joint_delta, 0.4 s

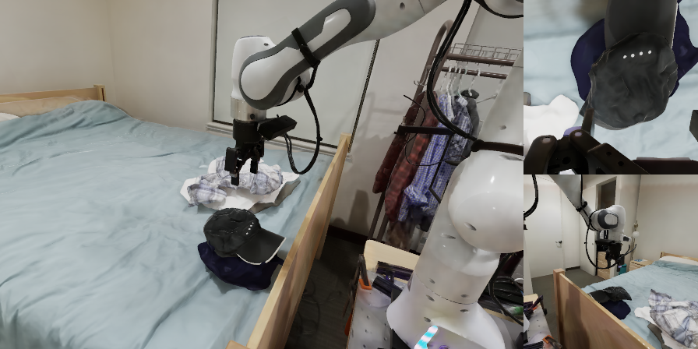R joints -10 -3 2 -134 -2 130 0, 490 -65 273, -1 -2 -100, 9 100 -2, 88. Camera 197 530 592, 35 -84 -41, -90 -42 10

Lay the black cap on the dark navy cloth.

R501466497475515496481501
